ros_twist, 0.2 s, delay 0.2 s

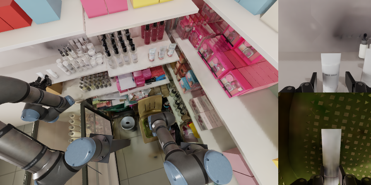R 262 -25 -901, -3 16 -99, -88 -47 -5, 26. L 422 767 51, 93 34 -13, 34 -94 1, 51. Camera 76 2 650, 41 9 -91, 9 -99 -6

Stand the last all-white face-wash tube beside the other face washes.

right_twist: {linear: {x: 0.002, y: 0.003, z: 0.215}, angular: {x: 0.01, y: -0.06, z: 0.01}}
right_gripper: {position: 0.000}
left_twist: {linear: {x: -0.146, y: -0.124, z: 0.027}, angular: {x: 0.05, y: 0.18, z: -0.21}}
left_gripper: {position: 0.051}
